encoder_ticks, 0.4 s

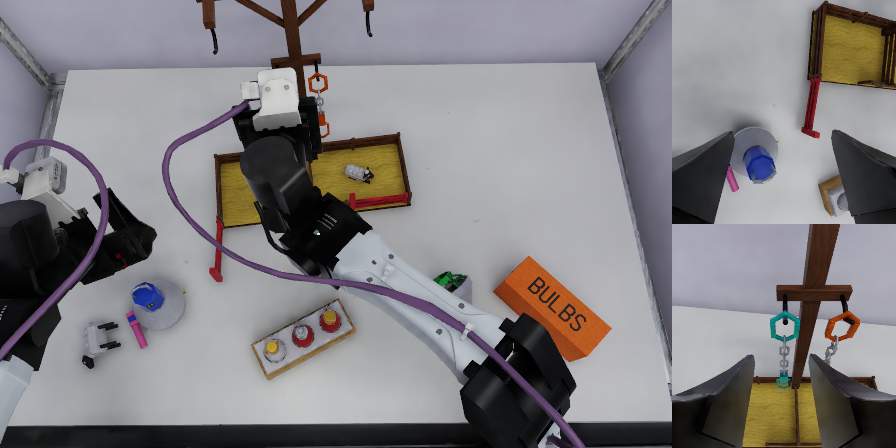R joints 46 117 100 9 40 4, 481 53 284, 99 12 -10, 12 -99 2, 49. L joints -1 67 54 -28 3 -22, 327 287 193, 76 -5 -65, 20 -93 31, 87. Camera 68 -35 899, 37 2 -93, 0 -100 -2
2575,3385,3190,2152,2498,2096,49,2042,2806,2666,1732,2085,1800,87

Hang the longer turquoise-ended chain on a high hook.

2553,3428,3245,2149,2476,2093,49,2042,2806,2666,1732,2085,1800,87
